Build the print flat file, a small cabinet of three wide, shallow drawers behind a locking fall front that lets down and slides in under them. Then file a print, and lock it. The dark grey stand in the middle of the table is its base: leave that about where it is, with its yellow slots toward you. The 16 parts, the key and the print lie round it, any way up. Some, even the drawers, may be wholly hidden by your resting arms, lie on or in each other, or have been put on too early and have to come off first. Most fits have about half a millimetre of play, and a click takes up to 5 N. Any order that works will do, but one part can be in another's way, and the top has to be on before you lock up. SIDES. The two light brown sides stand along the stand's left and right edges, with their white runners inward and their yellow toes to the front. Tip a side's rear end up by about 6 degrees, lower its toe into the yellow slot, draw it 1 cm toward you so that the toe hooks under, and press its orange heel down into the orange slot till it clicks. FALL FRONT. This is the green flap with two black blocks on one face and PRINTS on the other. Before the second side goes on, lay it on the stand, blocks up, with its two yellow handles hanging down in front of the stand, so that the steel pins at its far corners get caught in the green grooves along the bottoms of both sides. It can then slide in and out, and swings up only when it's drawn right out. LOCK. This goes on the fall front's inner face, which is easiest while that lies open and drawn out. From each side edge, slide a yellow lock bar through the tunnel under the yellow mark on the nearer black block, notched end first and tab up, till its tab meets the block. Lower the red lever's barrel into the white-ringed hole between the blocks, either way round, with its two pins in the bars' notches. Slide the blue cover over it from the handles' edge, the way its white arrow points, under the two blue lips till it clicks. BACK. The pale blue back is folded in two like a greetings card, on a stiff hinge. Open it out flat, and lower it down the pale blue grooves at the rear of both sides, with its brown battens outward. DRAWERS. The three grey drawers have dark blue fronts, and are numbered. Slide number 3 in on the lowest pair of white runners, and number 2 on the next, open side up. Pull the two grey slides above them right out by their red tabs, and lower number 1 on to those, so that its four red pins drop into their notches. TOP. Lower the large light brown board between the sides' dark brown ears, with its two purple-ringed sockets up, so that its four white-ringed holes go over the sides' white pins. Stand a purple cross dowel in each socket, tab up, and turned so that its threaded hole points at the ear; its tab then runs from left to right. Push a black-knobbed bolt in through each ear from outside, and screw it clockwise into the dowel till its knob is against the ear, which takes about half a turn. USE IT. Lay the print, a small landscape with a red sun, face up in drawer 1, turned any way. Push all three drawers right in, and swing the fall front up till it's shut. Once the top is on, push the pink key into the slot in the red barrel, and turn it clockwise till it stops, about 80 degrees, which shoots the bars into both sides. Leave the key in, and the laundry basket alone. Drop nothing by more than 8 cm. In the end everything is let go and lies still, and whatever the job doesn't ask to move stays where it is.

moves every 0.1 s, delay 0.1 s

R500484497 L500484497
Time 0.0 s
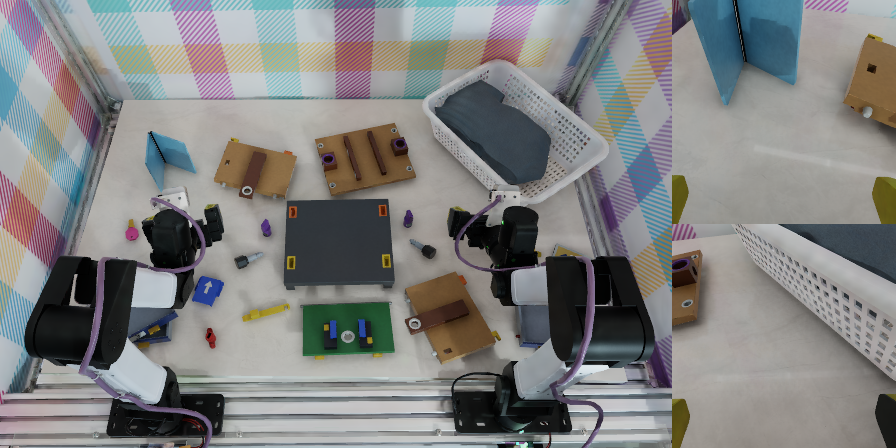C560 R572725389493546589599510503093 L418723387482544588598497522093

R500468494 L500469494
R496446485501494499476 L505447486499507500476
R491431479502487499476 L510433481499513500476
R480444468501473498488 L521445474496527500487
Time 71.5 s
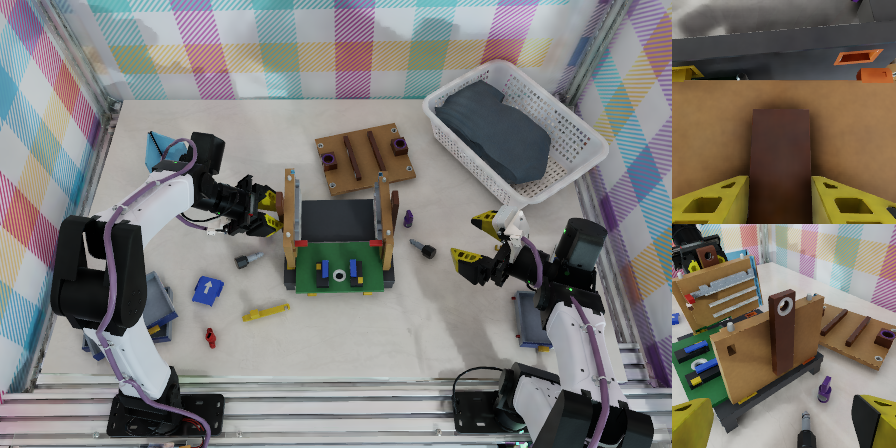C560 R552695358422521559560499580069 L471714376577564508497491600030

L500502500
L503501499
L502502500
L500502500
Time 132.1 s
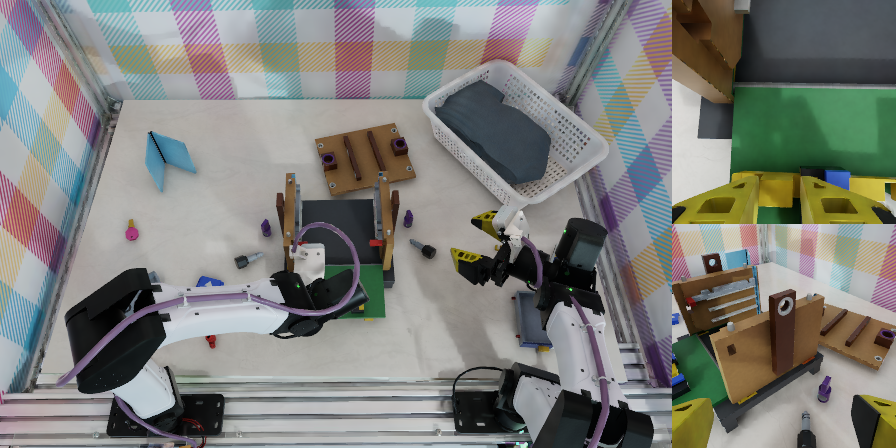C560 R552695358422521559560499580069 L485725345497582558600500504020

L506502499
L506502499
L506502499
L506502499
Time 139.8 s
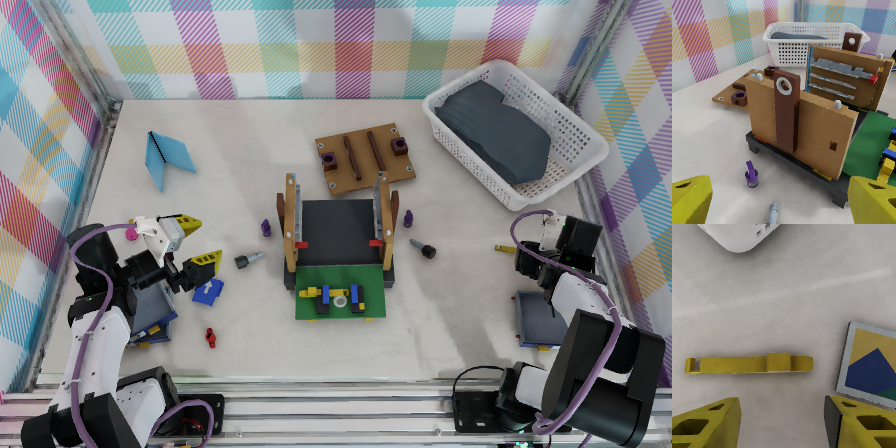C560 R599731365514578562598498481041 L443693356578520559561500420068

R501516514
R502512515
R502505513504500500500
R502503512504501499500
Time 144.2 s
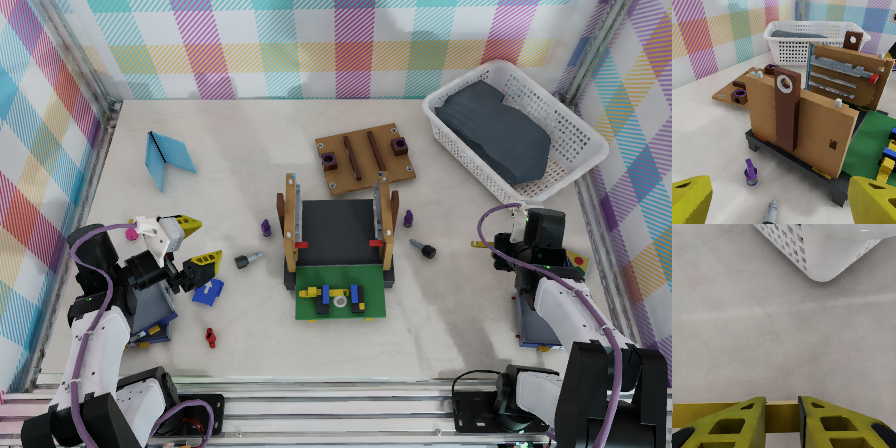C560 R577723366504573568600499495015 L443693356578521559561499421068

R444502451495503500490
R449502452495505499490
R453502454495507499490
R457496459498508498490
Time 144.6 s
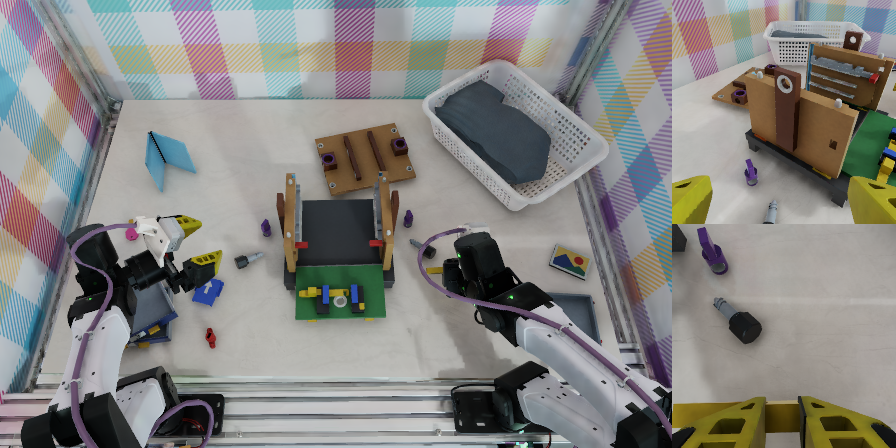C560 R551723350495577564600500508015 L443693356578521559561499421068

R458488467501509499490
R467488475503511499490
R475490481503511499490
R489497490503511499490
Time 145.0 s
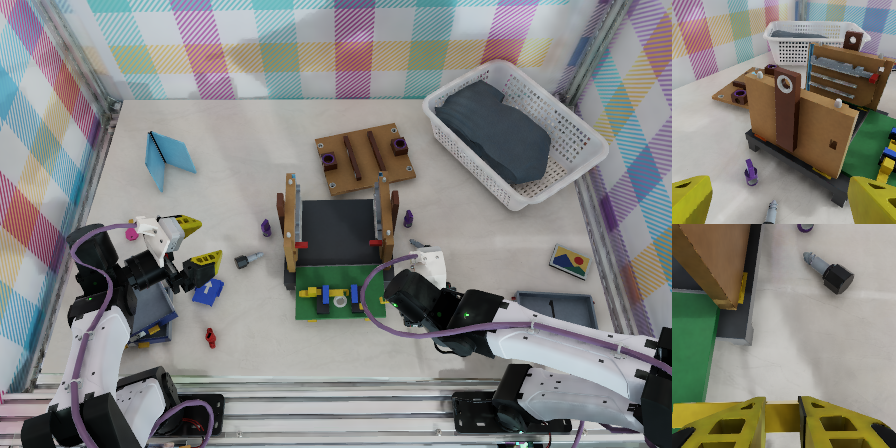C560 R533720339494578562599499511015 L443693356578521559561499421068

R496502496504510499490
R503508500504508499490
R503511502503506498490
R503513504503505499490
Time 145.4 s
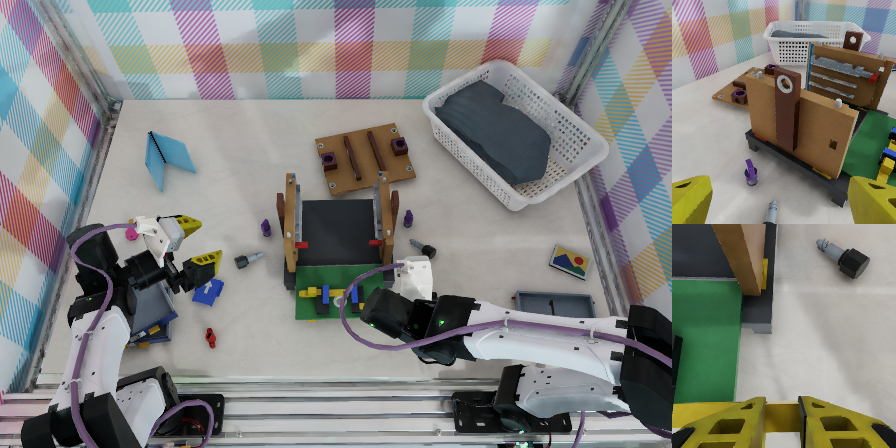C560 R530722337497578563600499506015 L443693356578521559561499421068

R502516504504504499490
R503513504504503500490
R505509503504503500490
R505504504504503500490
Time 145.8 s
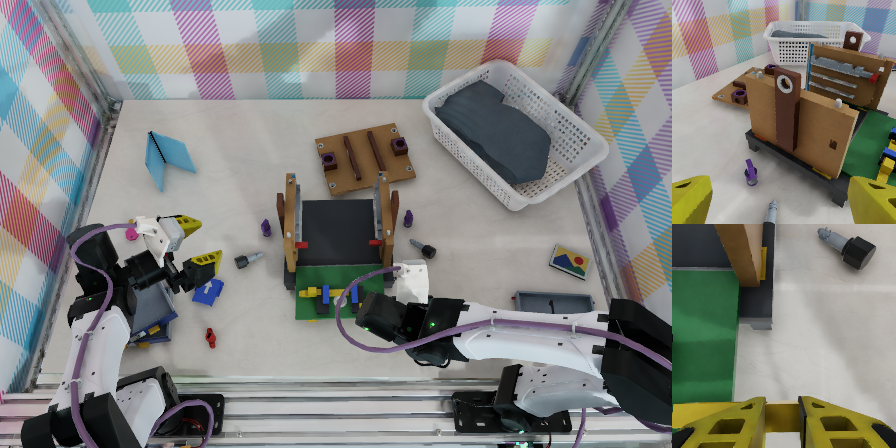C560 R529725337498578563600498505015 L443693356578521559561499421068

R505503504504503499490
R506504503503502499490
R507504503503502499490
R506503502503502499490
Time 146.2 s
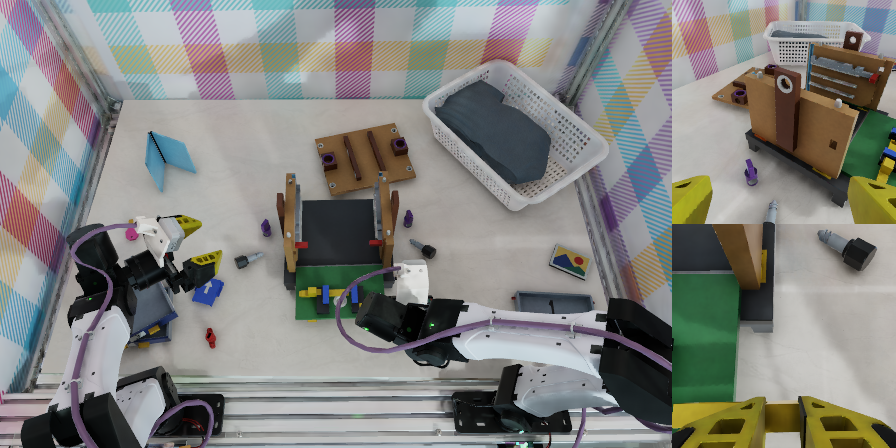C560 R530725337499577564600499504015 L443693356578521559561499421068

R504501502
R502499502
hold
hold
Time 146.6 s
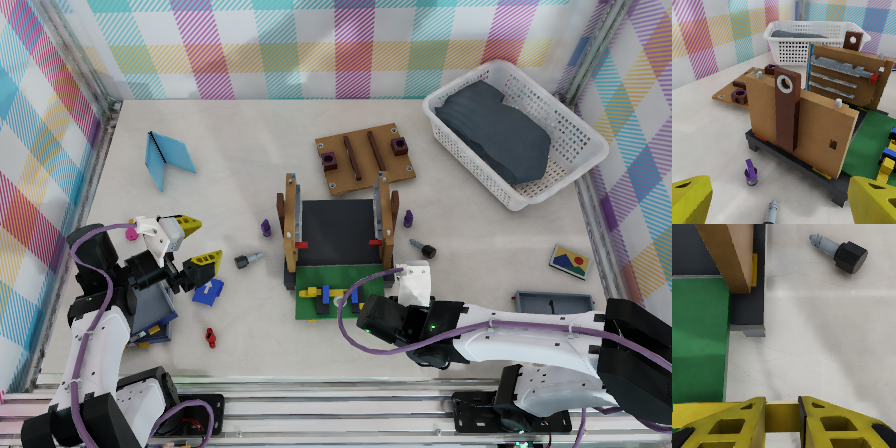C560 R531726338500576566600498502015 L443693356578521559561499421068

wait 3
R497502499
R495504499
R492504499
R492503500
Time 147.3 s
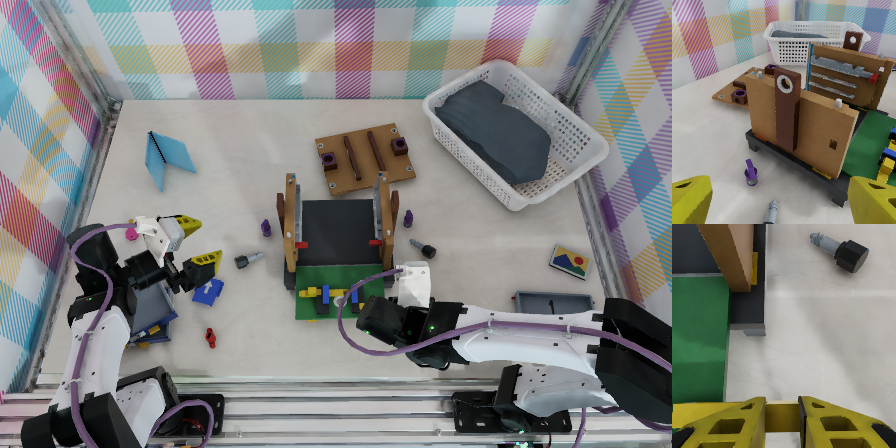C560 R530727338500576565600498502015 L443693356578521559561499421068

R493501499
R494500498
R494499500
R494499503
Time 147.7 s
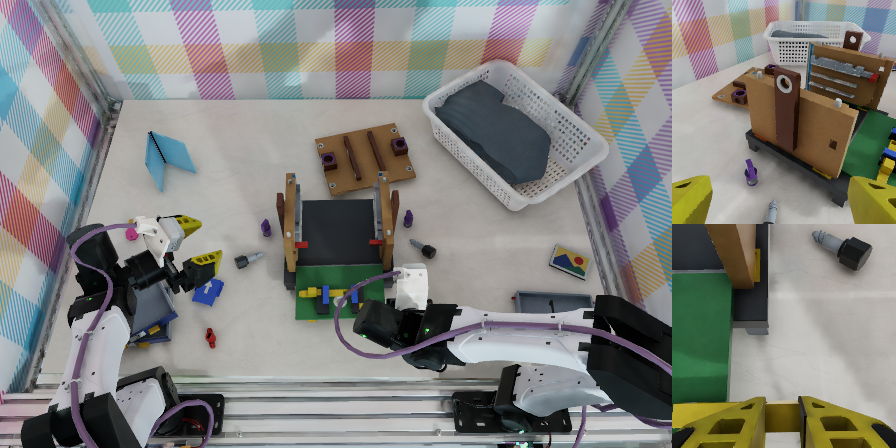C560 R530727338501575566600498501015 L443693356578521559561499421068

R493499502
R493499500
R491499499
R490499499
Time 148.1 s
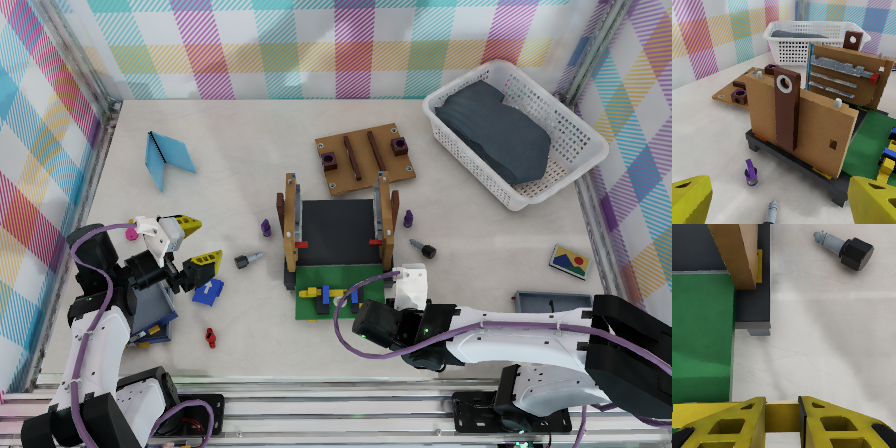C560 R529727338500575567600498501015 L443693356578521559561499421068

R488499499
R488499498
R488499498
R488499499
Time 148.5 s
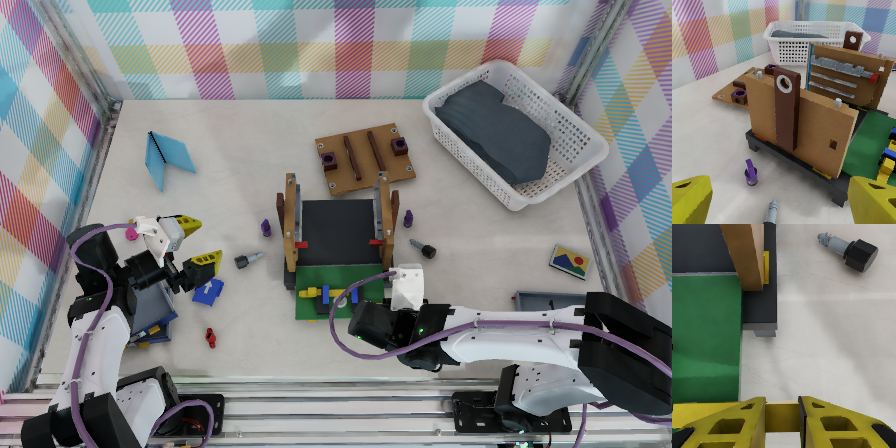C560 R528727338501574567600498501015 L443693356578521559561499421068

R486499499498498501490
R485500499497498502490
R485500499497498502490
R485500499497498503490
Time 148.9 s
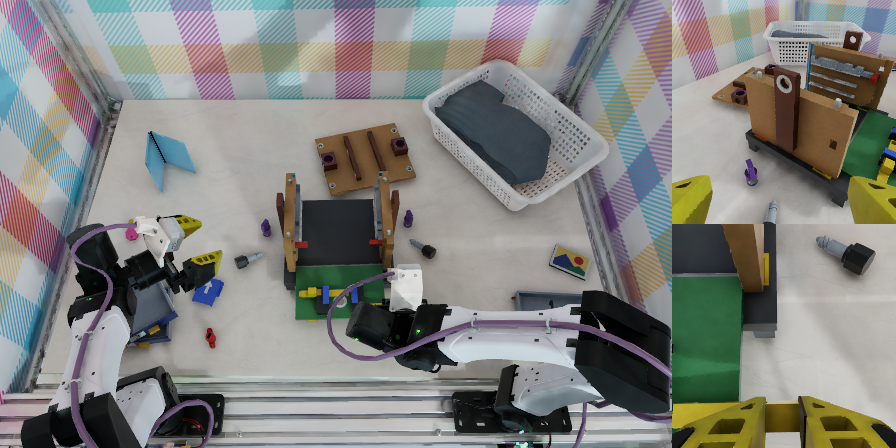C560 R528726338503574568600496501015 L443693356578521559561499421068

R485500499497498503490
R485501499497498503490
R485501499497498503490
R485501499497498504490
R485501499497498504490
R485501499497498504490
R485500499497498504490
R485501499497498504490
R485501499497498504490
R485501499497498504490
R485501499497498504490
R491500498497498504490
R495501498497498504490
R498501497497498504490
R497501497496498504490
R496501496497498504490
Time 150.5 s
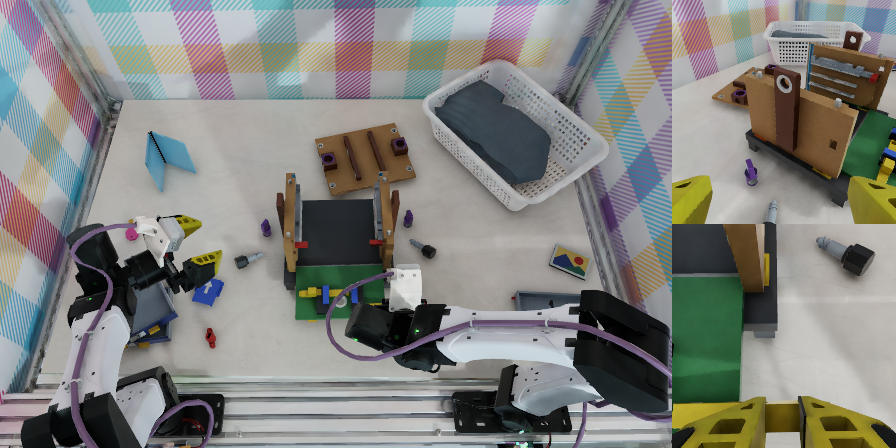C560 R527726338502574568600497501015 L443693356578521559561499421068

R496501496497498502490
R496500496497498501490
R495500497497499501490
R493500497497499501490
R491500498497499501490
R489499498497499501490
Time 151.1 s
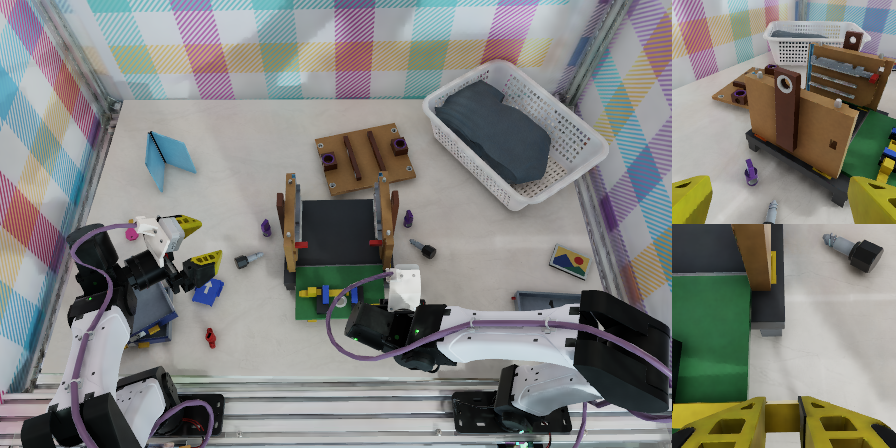C560 R526727338501574567600498501015 L443693356578521559561499421068

R491499497498498501490
R493499497
R495499497
R496499498
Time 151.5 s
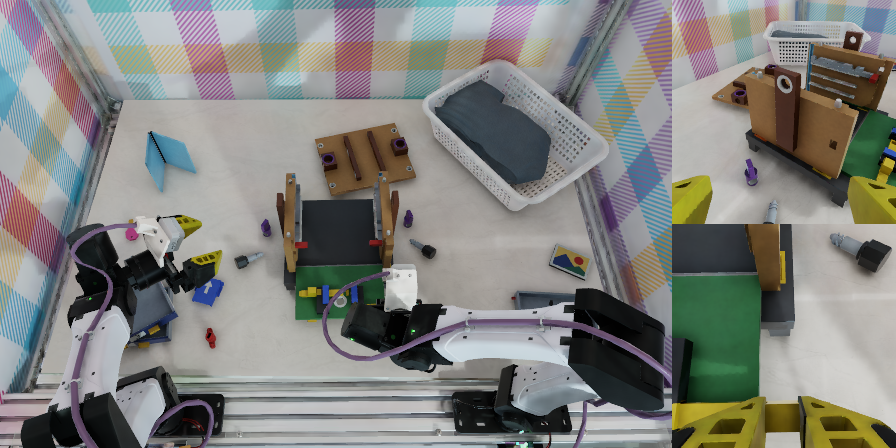C560 R525727338500574567600498502015 L443693356578521559561499421068

R496499498
R496500498
R496499498
R496499498
R497500498
R499500498
hold
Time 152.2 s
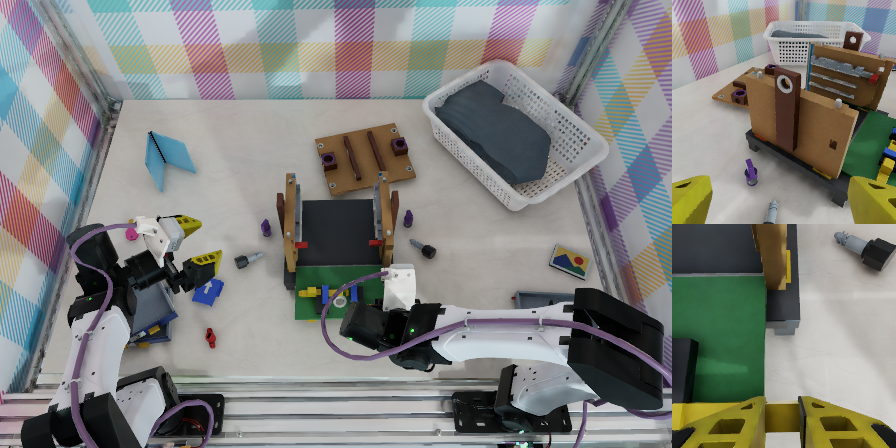C560 R524726338499575566600499502015 L443693356578521559561499421068

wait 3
R500500499499500500514
R500500498499500500506
hold
R504500502
R505500503
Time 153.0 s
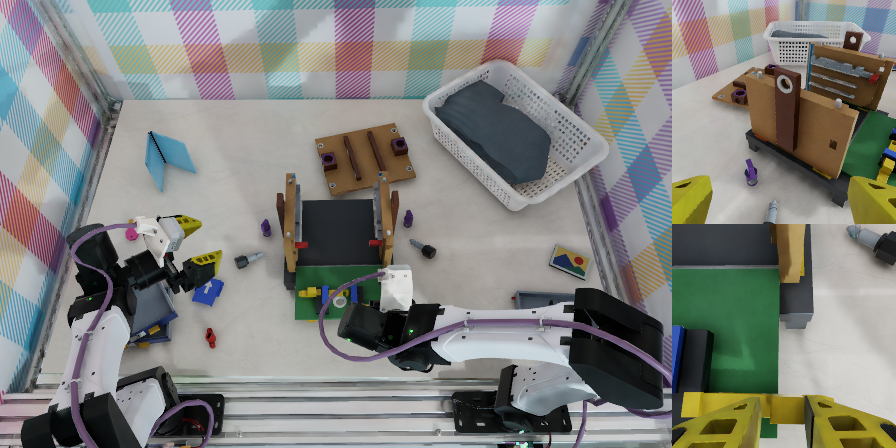C560 R522726336497576565600501504021 L443693356578521559561499421068

R505500503
R505500503
R501500503
R496500502
R492500502
R489499503
R488498502
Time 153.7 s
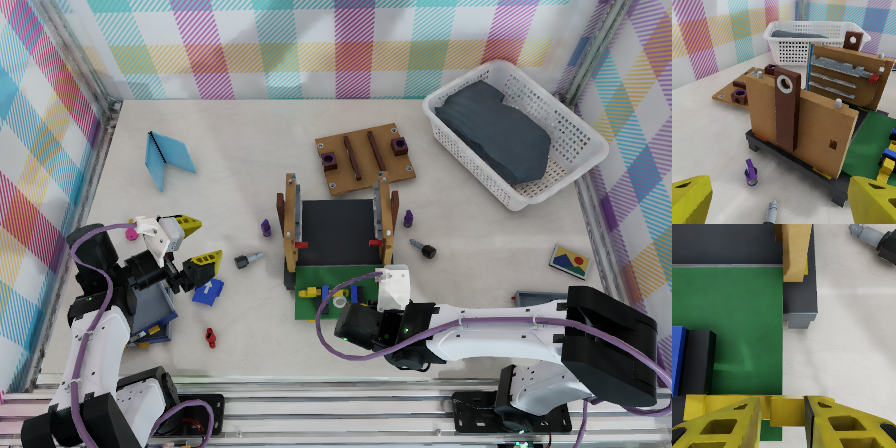C560 R521727337498576564600500503021 L443693356578521559561499421068

R488498501
R488498501501501499500
R489498502
R489498502
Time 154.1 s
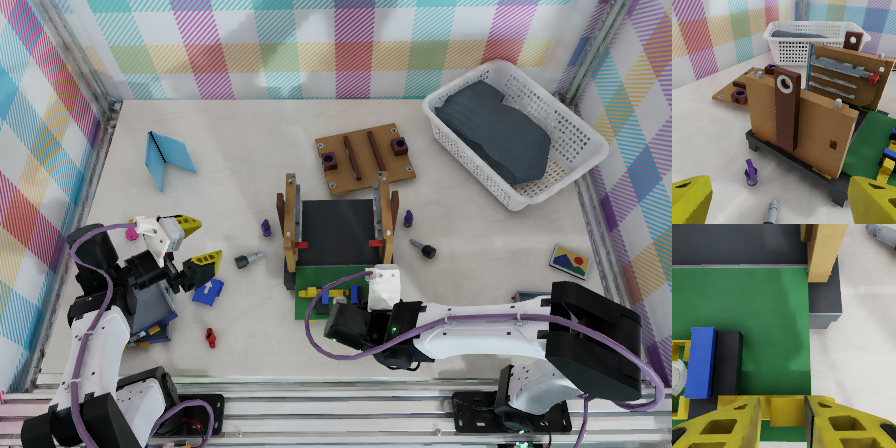C560 R516727337498577564600500503021 L443693356578521559561499421068

R491499501
R493500500
R493500501
R492500501
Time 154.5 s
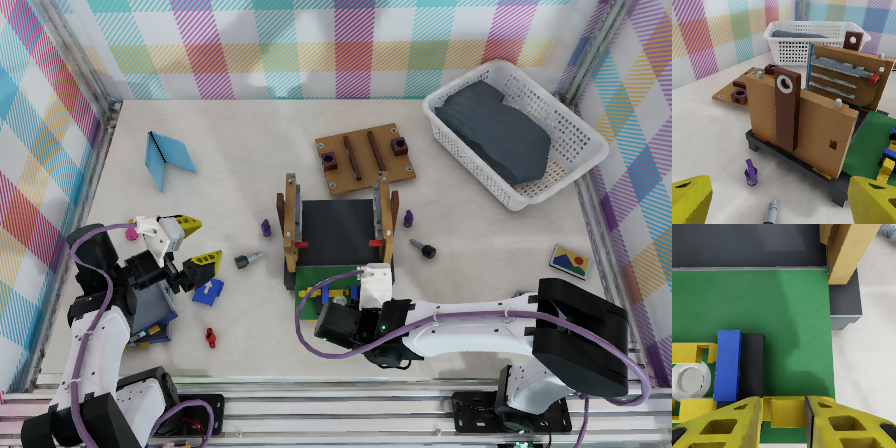C560 R513727337498577564600500503021 L443693356578521559561499421068

R492499501
R495499501
R497499501
R496499501
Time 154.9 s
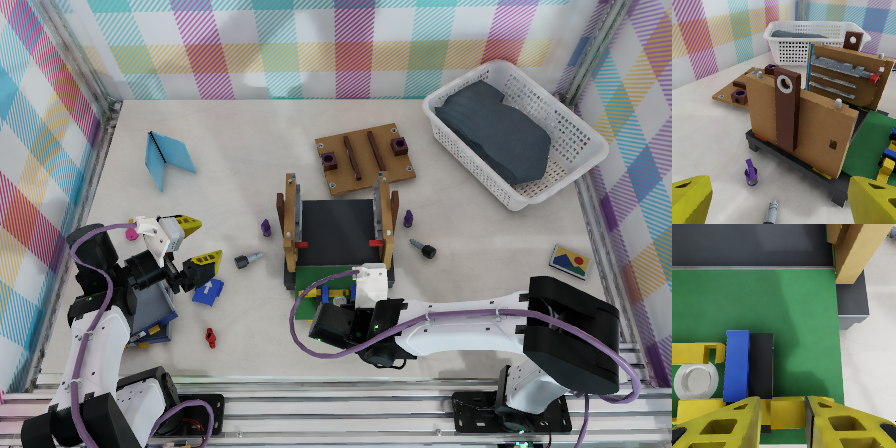C560 R513727337499577564600499503021 L443693356578521559561499421068

R496499501
R496499501
R497499501
R497499500
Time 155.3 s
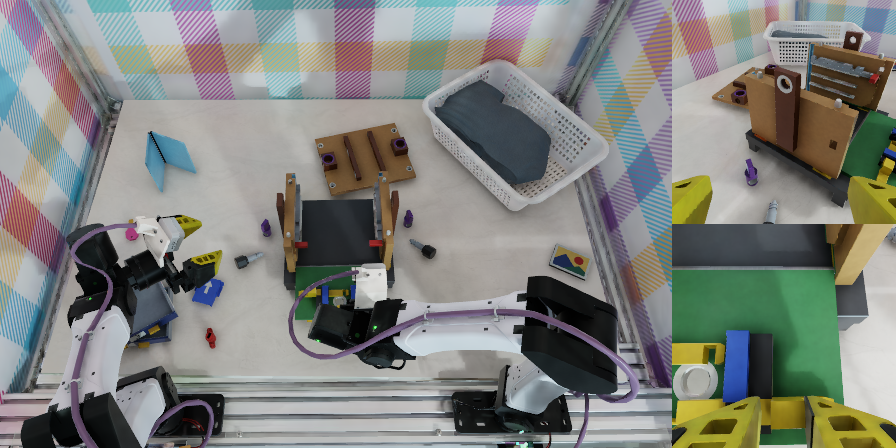C560 R513727337500576564600498503021 L443693356578521559561499421068

R498499500
R498499500
R498499500
R498499500
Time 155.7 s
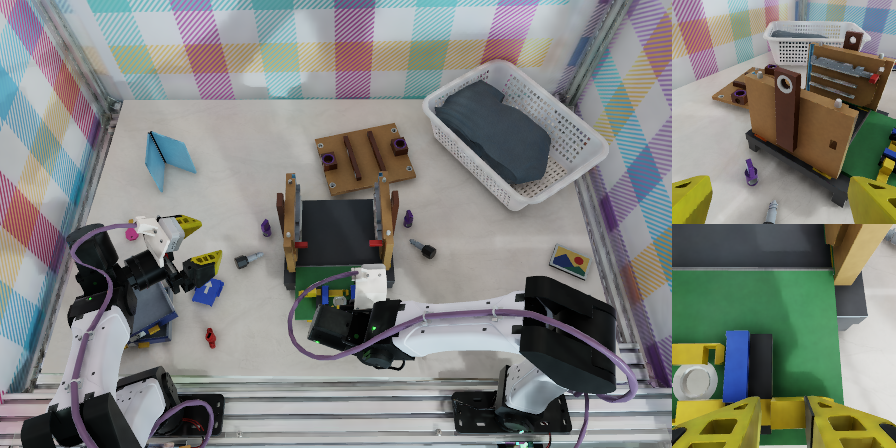C560 R512727337500576565600498502021 L443693356578521559561499421068

R498499500
R498499500
R498499500
R498499500
R498499500
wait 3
R499500501500500501507
R499500501500500501507
hold
R502502500
R502502500
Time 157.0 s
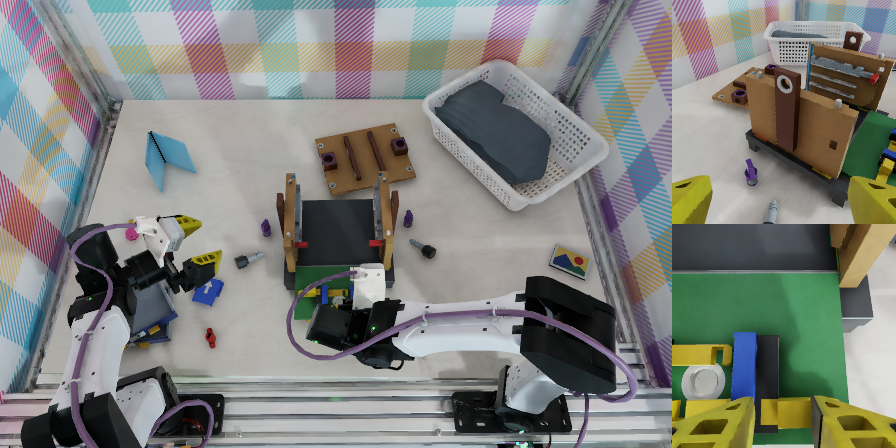C560 R511726337499576565600499502027 L443693356578521559561499421068

R502502500
R503495494
R504489487
R504484484499500499500
R504480483
R505482489
R508487493
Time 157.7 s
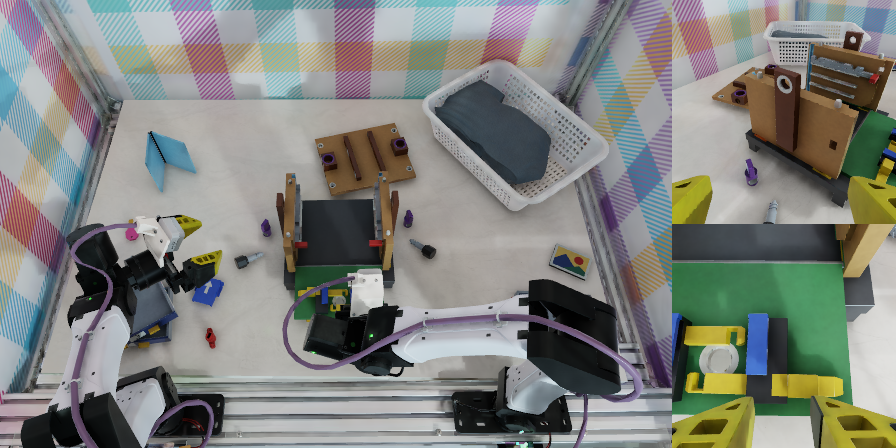C560 R509723333496576565600502504028 L443693356578521559561499421068

R513494497499502496500
R512496497499501496500
R511495498500501496500
R510495498500500496500
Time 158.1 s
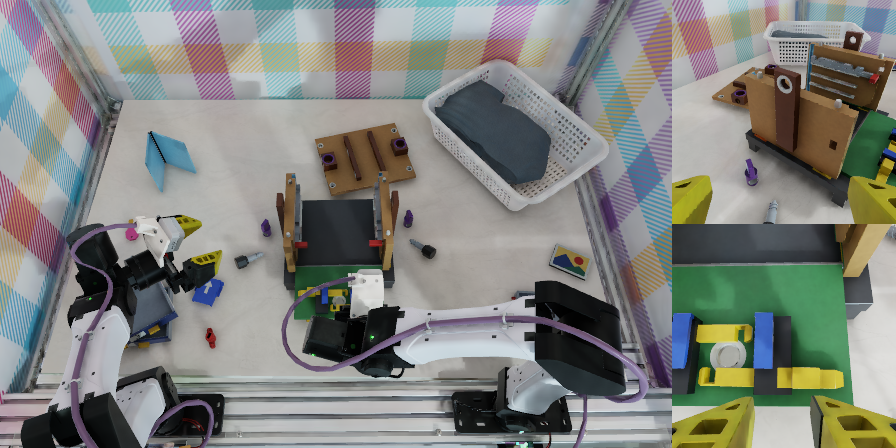C560 R510722332498576565600501503028 L443693356578521559561499421068

R508495498
R506496499
R503497500
R502499500
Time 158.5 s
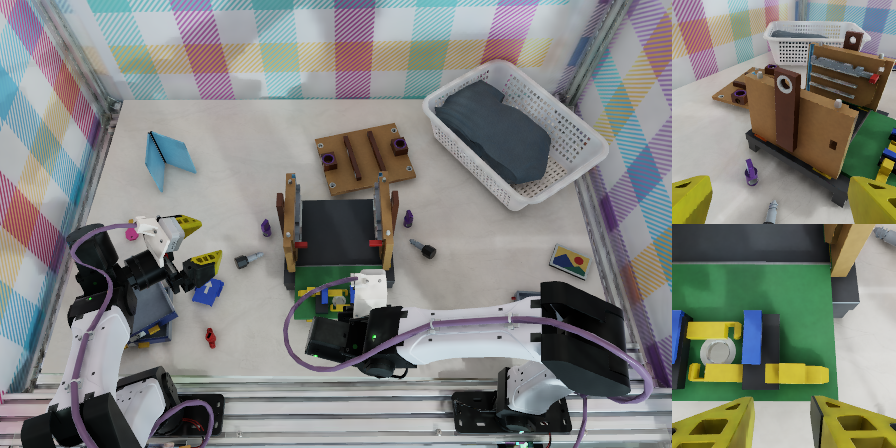C560 R512721332499576564600499503028 L443693356578521559561499421068

hold
hold
hold
hold
R510494507490499502540 L500509493490499504474
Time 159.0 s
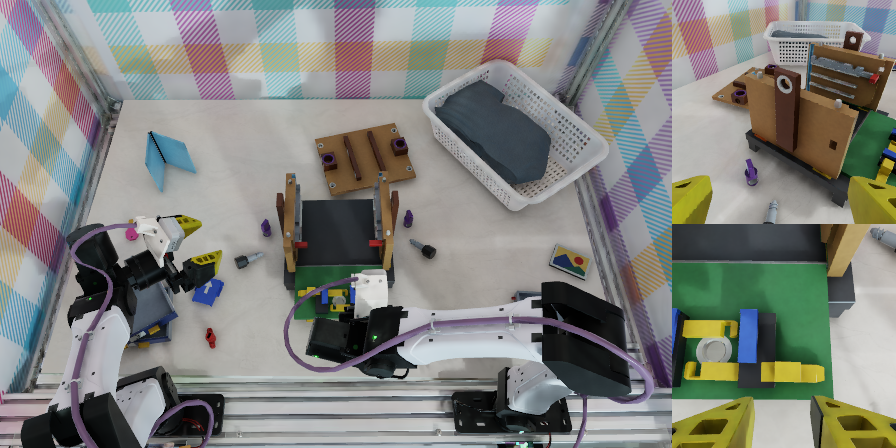C560 R512721332500576565600498503028 L443693356578521559561499421068

R521489512480497503540 L499518485480499508474
R534482518471489511521 L498529475469499517486
R539480517467479517500 L499542466460500523500
R537483511477467524500 L499552458456502529500
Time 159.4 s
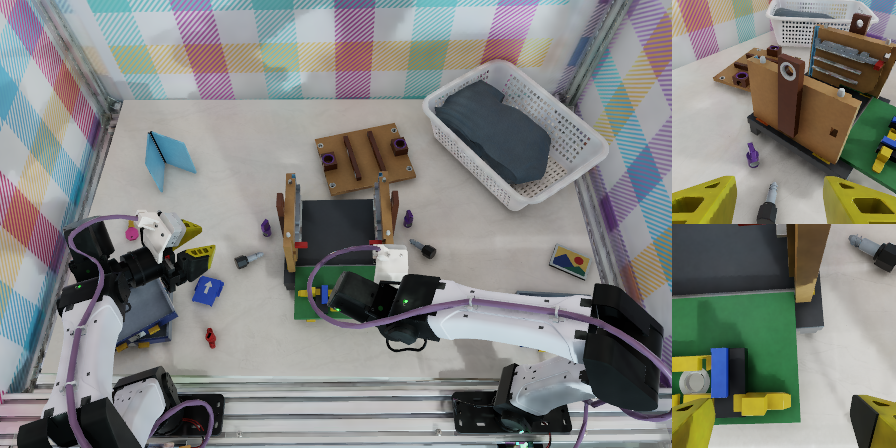C560 R523712342491585551599511498068 L441695355572539557564494423043

R533491504487458528500 L500556452455505533500
R522495498502453528500 L496553450459508537500
R510487503517452530500 L492548452463509541500
R500479508532453529500 L488544454469511544500
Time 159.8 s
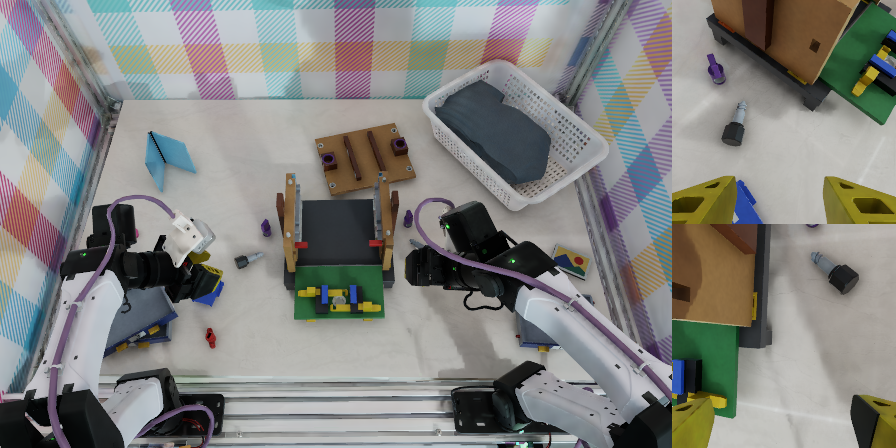C560 R543709346463584540593533515068 L444708346557577530560487421043

R498472513542456527500 L485540457473512546500
R499468516551460521500 L481536459477513547500
R501464517556464517500 L479533463480514548500
R501463516559468511500 L477528466485514547500
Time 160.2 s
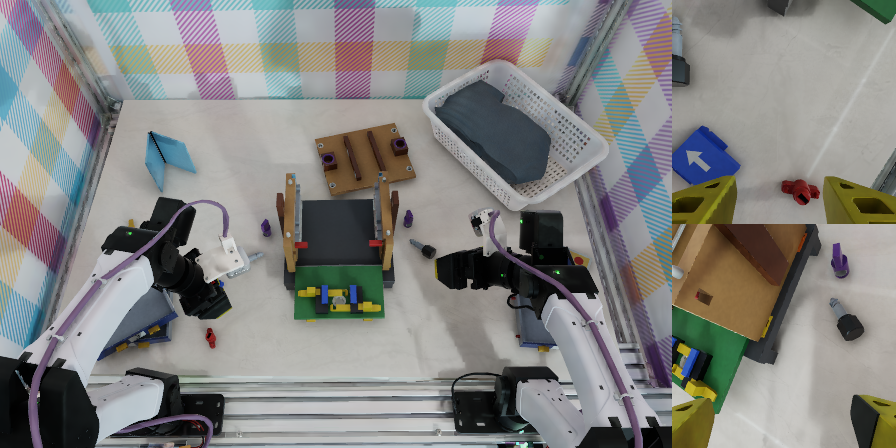C560 R550707352438560551578539549068 L446719336523597504546493412043

R503462515559472506500 L475523470489514545500
R500466511552476503500 L475516475494512539500
R499470507545480501500 L475511480496510533500
R495478502533483501500 L476506484497504524500
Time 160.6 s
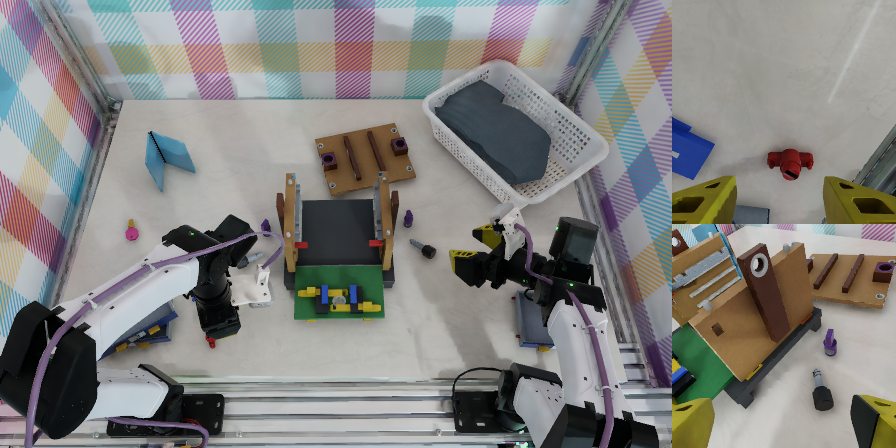C560 R554700358429534562569514571068 L445726330489599497530501405043

R494484498523486501500 L477503486496501518500
R492488496515488501500 L478501487496499513500
R493493495511490502500 L481501486495499511500
R494495495509491503500 L482501485494500510500
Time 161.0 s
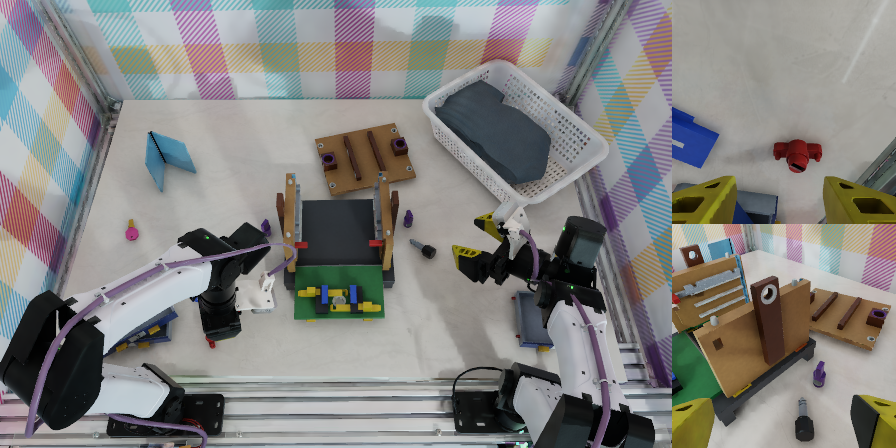C560 R554697359427527562565504576068 L444726331483598499530505405043

R494495495508492503500 L483501484494500510500
R494496494506493503500 L485501485494500509500
R495495495505494502500 L488501487495500507500
R496495496504495502500 L491501491496500504500
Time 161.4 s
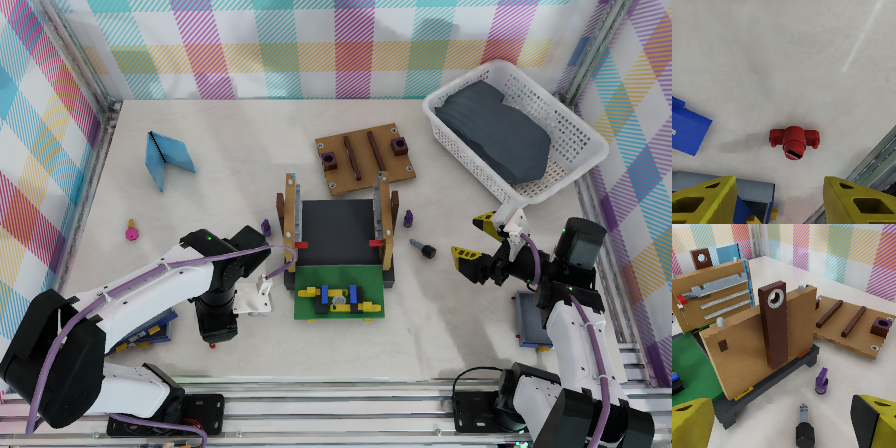C560 R553696358423523560562501579068 L441727328476597496530504405043

R497498497502497501500 L495501495
R498500498 L498500498
hold
hold
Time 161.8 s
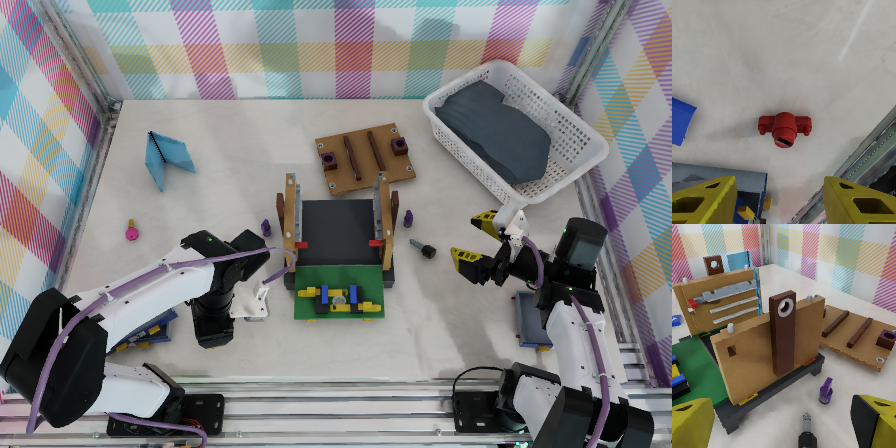C560 R552695358421521558559499581068 L440727327474596494530502405043

hold
L499509500
L498516499
L498520500
L502519507502501497500
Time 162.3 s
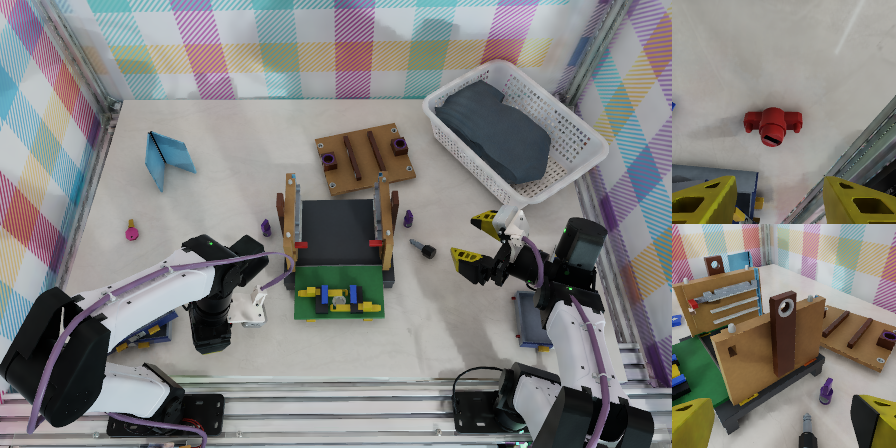C560 R552695358421521558559499581068 L437730323471595490530499404043

L505513512504501496500
L506512513504501496500
L506511511505501496500
L505512510504501496500
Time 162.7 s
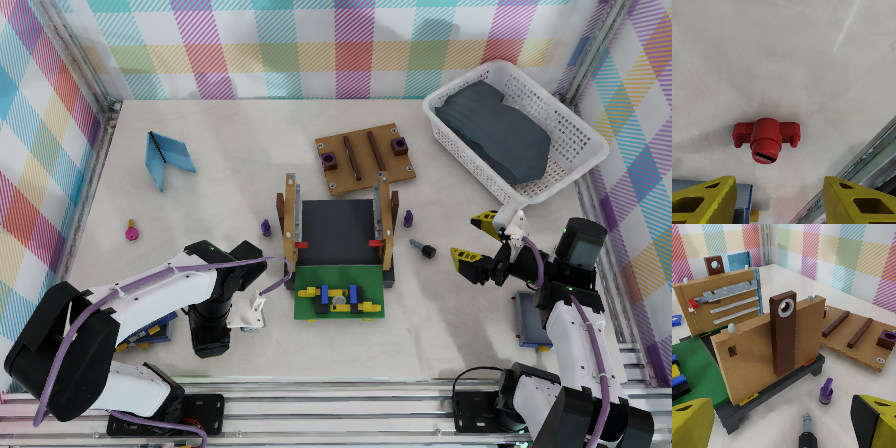C560 R552695358421521558559499581068 L437733323471595490529499404043

L504512510504501496500
L504511511504501496500
L504511511504501497500
L506508511504501497500
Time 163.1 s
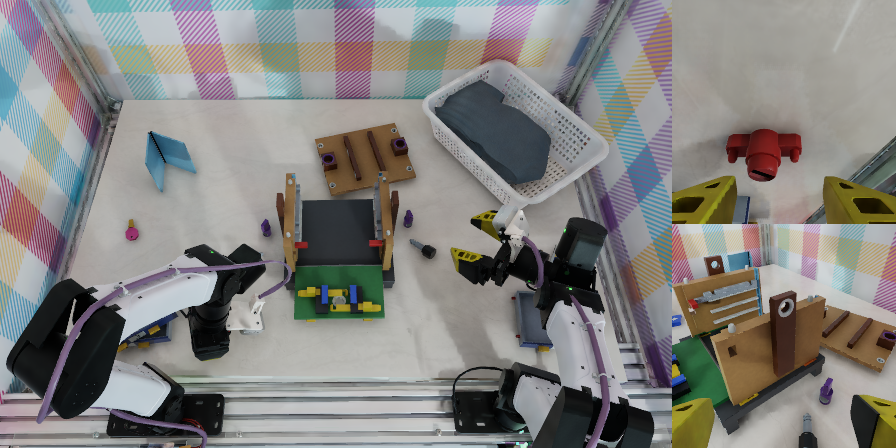C560 R552695358421521558559499581068 L436736323471595490529498404043

L506505511504501497500
L506503511505501496500
L505503510504501497500
L505503510504501497500
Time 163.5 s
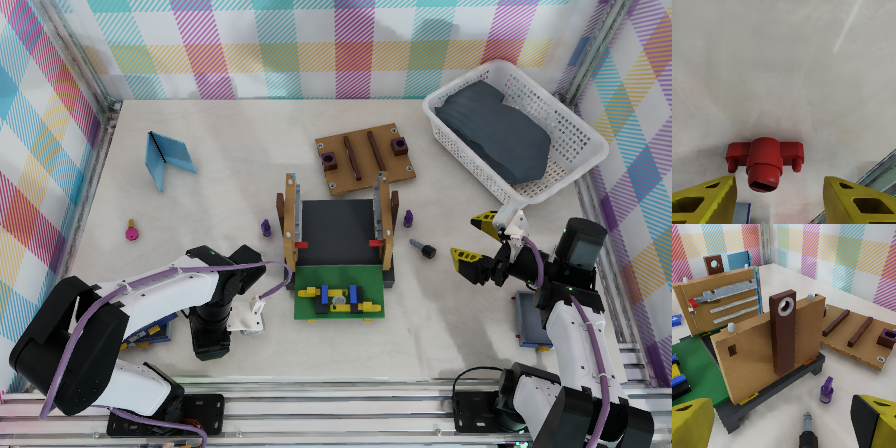C560 R552696358422521558560500580068 L436737323472595490529498404043

L505502510504501497500
L505502508504500497500
L504501507503500498500
L504501506503500498500
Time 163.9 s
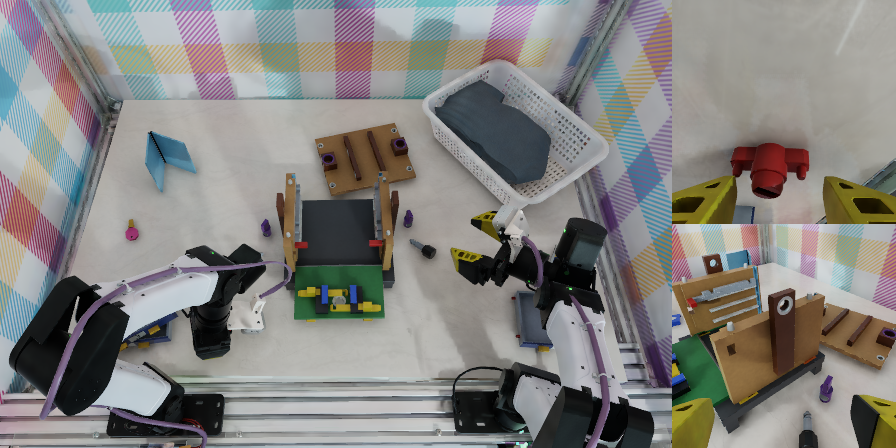C560 R552696358422521558560500580068 L436737324472596491529500404043

L504501505503500498500
L504501505502500498500
L503501503
L503501503
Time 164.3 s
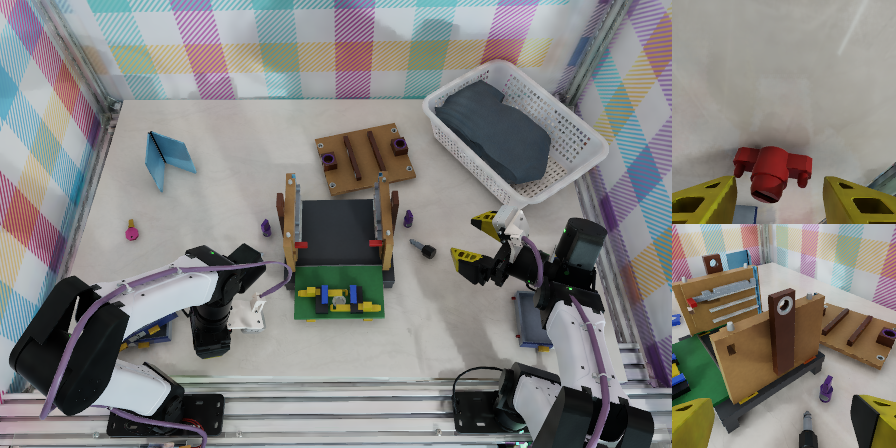C560 R552696358422521558560500580068 L436737325472596492529500404043

L503501502
L503500501
L502500498
L498498493497500501500
